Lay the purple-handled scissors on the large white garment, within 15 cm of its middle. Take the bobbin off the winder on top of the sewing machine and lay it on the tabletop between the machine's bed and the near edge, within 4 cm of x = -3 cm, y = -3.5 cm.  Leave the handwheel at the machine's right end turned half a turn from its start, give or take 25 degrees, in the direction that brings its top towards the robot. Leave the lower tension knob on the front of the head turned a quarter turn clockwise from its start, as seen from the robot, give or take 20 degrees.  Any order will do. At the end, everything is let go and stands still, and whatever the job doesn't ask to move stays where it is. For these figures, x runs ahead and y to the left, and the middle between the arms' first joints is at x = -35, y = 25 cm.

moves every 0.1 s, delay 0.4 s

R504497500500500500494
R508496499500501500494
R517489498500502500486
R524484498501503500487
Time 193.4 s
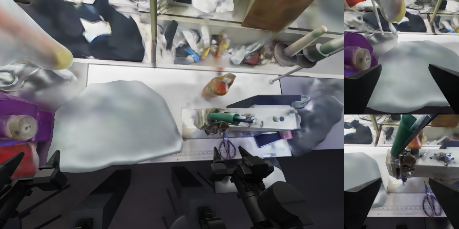C578 R566607243498565576600499504086 L426609237496565576600499506086

R530480497501503500476
R532480497501503500488
R531480497501503500475
R528482497501503500495
R520487498500502500485
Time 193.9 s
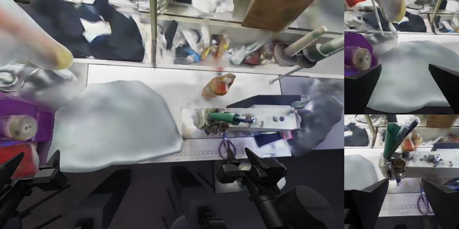C578 R574603242500565576600499500059 L426609237496566575600499506086

R513492499
R505496500500500500495
R502500500500500500506
hold
hold
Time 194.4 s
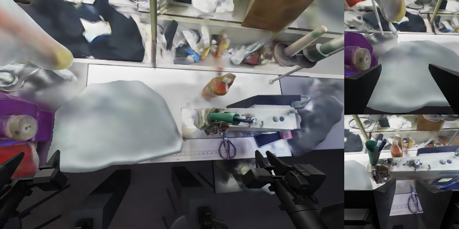C578 R587594241503564577600500495027 L426609237496566575600499507086

hold
R501500503499499499500
R505503512496496499500
R510506522493493498500
R516513531491490498500
R520518536490487498500
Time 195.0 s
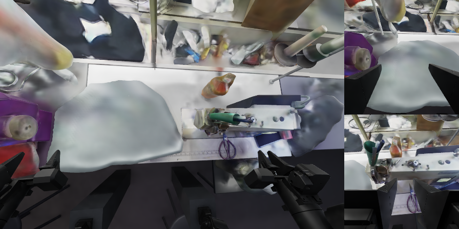C578 R588594241503564577600500496028 L426609237496566575600499507086

R523524537489486499500
R523528534490486500500
R521527528492488500500
R518524521494490501500
R512516513497494501500
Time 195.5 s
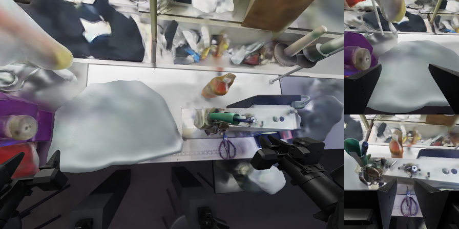C578 R595600255494574567599498512028 L426609237496566575600499507086

R504507506499497501500
R501501502
hold
hold
hold
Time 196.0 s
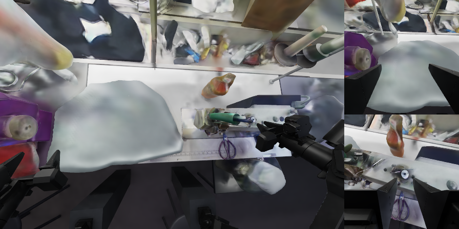C578 R603611265482580557596502528028 L426609237496566575600499507086

R499504502
R499507503
R499506503
R499504503
R499504503
R499506503
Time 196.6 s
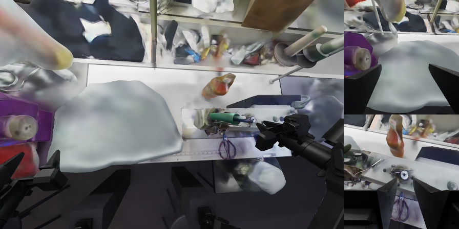C578 R603612266481580557596502528028 L426609237496566575600499507086

R500505502
R499504502
R500503502
R500504502
R499503503
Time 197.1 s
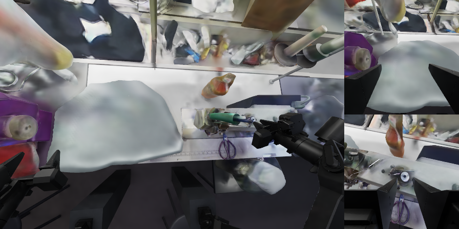C578 R603615268481580557596502529028 L426609237496566575600499507086

R499504503
R499504503
R500505502
R499504502
R499503502
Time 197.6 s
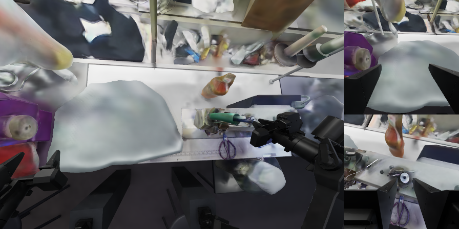C578 R602617269482580557596502528028 L426609237496566575600499507086

R500503502
R500503502
R500503502
hold
hold
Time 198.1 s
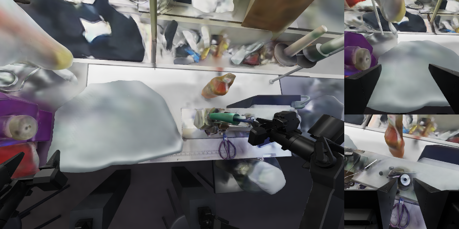C578 R602618270482580557596502528028 L426609237496566575600499507086

hold
hold
hold
R500500500500500500492
R499500500500500500492
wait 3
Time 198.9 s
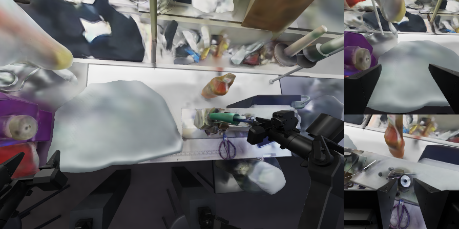C578 R602619270481580557596502529025 L426609237496566575600499507086

hold
R501500500500501500495
R500501500500500500495
hold
hold
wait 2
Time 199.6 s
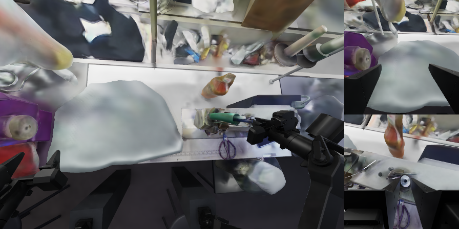C578 R602619270482580557596502528018 L426609237496566575600499507086

R500499500500500500493
R500500500500500500493
R500499500500500500493
R500500500500500500504
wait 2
R500500499500500500490
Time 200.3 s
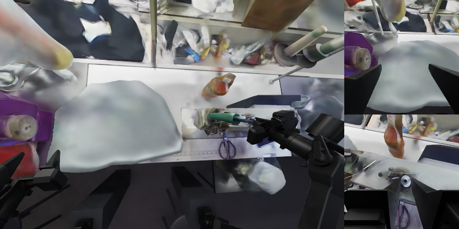C578 R602619270482580557596502528016 L426609237496566575600499507086

hold
R500500500500500500494
R500500500500500500494
R500500500500500500494
hold
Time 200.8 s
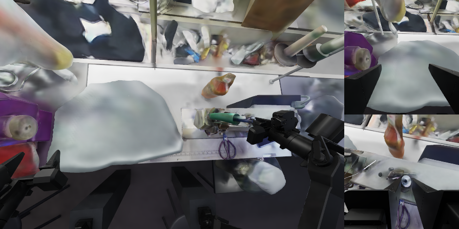C578 R602619270482580557596502528014 L426609237496566575600499507086

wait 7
R500498500
R500495500
R500491500
R500489500
R500487500
R500485500
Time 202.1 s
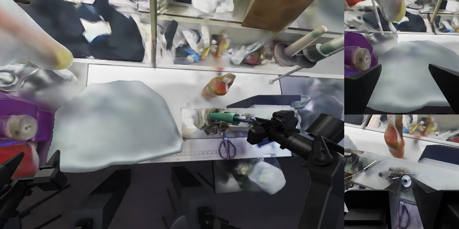C578 R602619270481580557596502528014 L426609237496566575600499507086

R500486493502502500490
R499488487505504500490
R498484476509507500490
R496477467513510500490
R496473461515512500490
